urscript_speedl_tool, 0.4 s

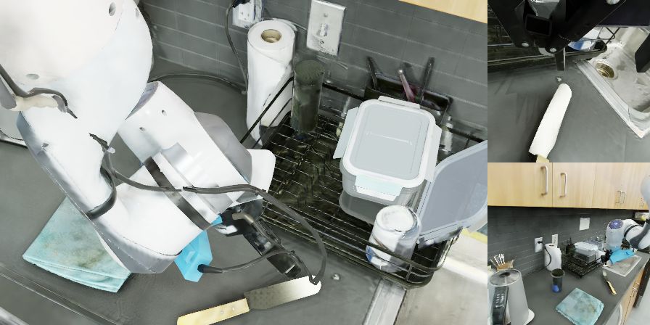R 55 769 478, 52 85 -8, 42 -33 -84, 73. Camera 918, 0 76 65, 100 0 0

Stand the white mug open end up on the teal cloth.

speedl(in_tool([0.116, 0.056, 0.008, 0.37, 0.09, -0.02]), a=5)
rq_move(5)
